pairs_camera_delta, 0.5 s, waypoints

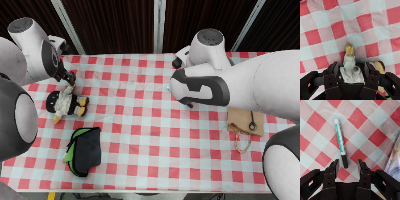R 160 -41 887, 0 39 92, 80 -56 23, 38. L -353 -80 915, 3 39 92, 94 29 -15, 54. Camera 895, -1 -39 -92

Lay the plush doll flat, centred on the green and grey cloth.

R: position x=-42 y=-19 z=+27 rotation rx=-0.2 ry=-2.3 rz=-6.1 grip=-1 | L: position x=-4 y=+17 z=+42 rotation rx=-0.1 ry=-0.2 rz=+0.4 grip=+1
